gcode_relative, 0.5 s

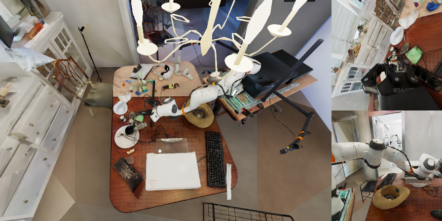R 927 -80 186, 70 -52 -48, -64 -18 -74, 44. Camera 991 578 1195, -24 -49 -84, -90 43 0

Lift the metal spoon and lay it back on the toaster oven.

G91 G1 X-0.2 Y0.8 Z0.3 A0.0 B0.0 C0.0 S3.9
